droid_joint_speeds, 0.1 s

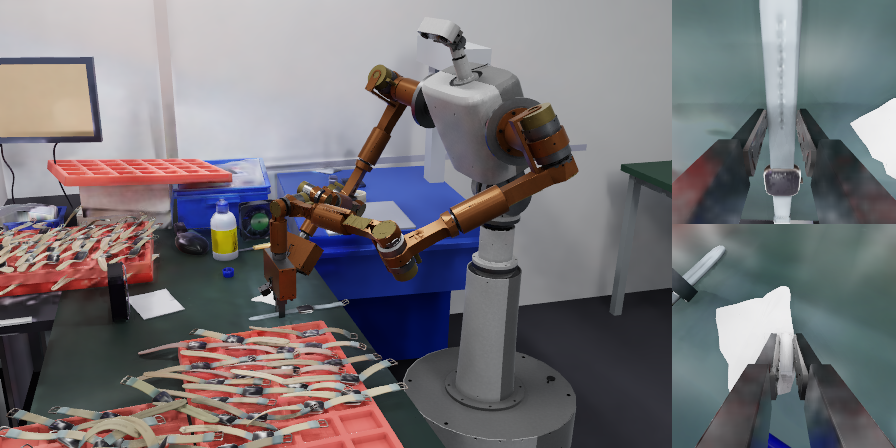R joints 146 -88 -113 -90 5 74 22, 517 -71 23, 63 26 -73, 37 -93 0, 8. L joints 2 90 -23 -56 -59 87 -66, 538 67 12, 1 0 -100, 0 -100 0, 20. Camera 968 1679 860, -32 -88 -34, -94 34 0

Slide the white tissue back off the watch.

[-0.03, -0.02, 0.15, 0.02, -0.02, -0.03, -0.12, 0.94, 0.00, 0.00, 0.00, 0.00, 0.00, 0.00, 0.00, 0.79]
